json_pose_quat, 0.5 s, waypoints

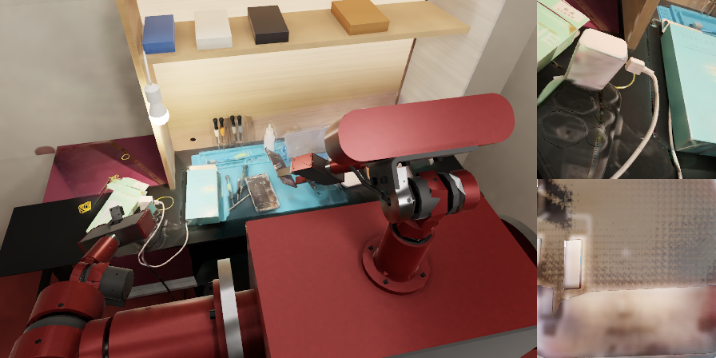R 597 -47 88, 47 64 -61, 13 -73 -67, 77. L 489 403 155, 87 -21 -45, -6 -94 33, 92. Camera -185 177 962, 66 -13 -74, -19 -98 0
{"right": {"position": [0.597, -0.047, 0.088], "rotation": [0.367, -0.896, 0.030, -0.248], "gripper": 0.077}, "left": {"position": [0.489, 0.403, 0.155], "rotation": [0.160, 0.850, 0.059, 0.498], "gripper": 0.092}}

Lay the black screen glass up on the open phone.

{"right": {"position": [0.584, -0.041, 0.129], "rotation": [0.541, -0.805, 0.102, -0.223], "gripper": 0.062}, "left": {"position": [0.510, 0.385, 0.190], "rotation": [0.239, 0.847, 0.081, 0.469]}}
